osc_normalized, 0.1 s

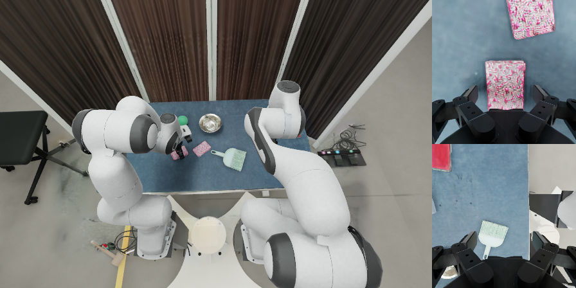R 320 -251 300, -3 -2 -100, -100 -2 3, 85. L 391 190 22, 0 0 -100, -88 -48 0, 85. Camera -158 -40 1133, 48 2 -88, 4 -100 0

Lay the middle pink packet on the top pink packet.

[0.000, 0.000, 0.000, 0.000, 0.000, 0.000, -1.00, -0.001, -0.003, 0.001, -0.001, 0.001, -0.005, -1.00]
